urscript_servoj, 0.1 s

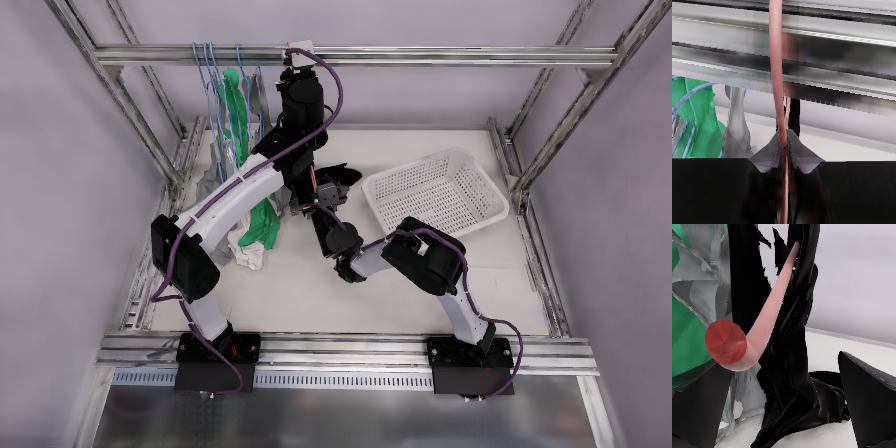R joints 58 123 59 87 36 -14, 368 87 210, 89 32 31, 34 -94 0, 88. L joints -39 101 101 0 -54 0, 472 112 418, 96 27 0, 27 -96 -1, 4. Camera -178 4 957, 50 2 -87, 2 -100 -1
servoj([1.0205, 2.1479, 1.0288, 1.5149, 0.6333, -0.2444]) # right
rq_move(0) # right
servoj([-0.6743, 1.7569, 1.7611, 0.0027, -0.9360, 0.0036]) # left
rq_move(244) # left

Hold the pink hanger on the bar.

servoj([1.0182, 2.1627, 1.0449, 1.5076, 0.6322, -0.2501]) # right
servoj([-0.6755, 1.7571, 1.7588, -0.0132, -0.9451, -0.0030]) # left
rq_move(255) # left
